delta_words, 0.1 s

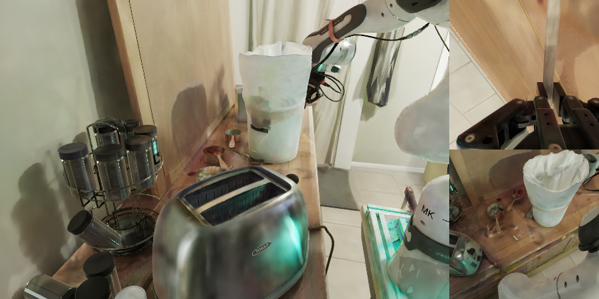R 324 357 1167, -18 96 21, -69 -27 67, 13. Camera 426, -1 43 90, 100 2 0

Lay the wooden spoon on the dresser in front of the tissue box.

R left 24 down 28 away 21 tipright 1 close 13
